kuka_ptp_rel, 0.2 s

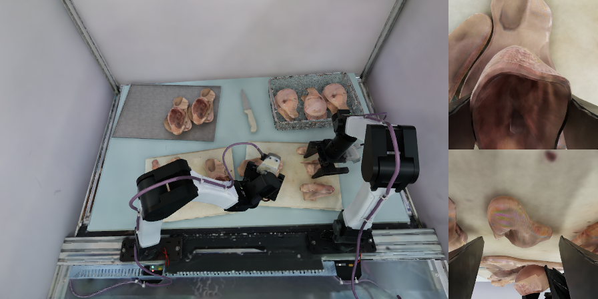R joints -6 101 57 -49 -12 75, 273 -264 26, -3 22 -97, -99 -14 -1, 83. L joints -71 111 54 13 -34 -26, 221 -83 28, 73 -38 -56, -48 -88 -3, 76. Camera -200 16 931, 53 4 -85, -2 -100 -6

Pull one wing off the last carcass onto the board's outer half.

R: PTP_REL {A1 -0.20, A2 -1.99, A3 2.91, A4 -5.11, A5 -0.46, A6 -0.67}
R: GRIP(83.2)
L: PTP_REL {A1 -0.43, A2 0.03, A3 0.56, A4 1.32, A5 0.65, A6 -0.53}
L: GRIP(54.0)
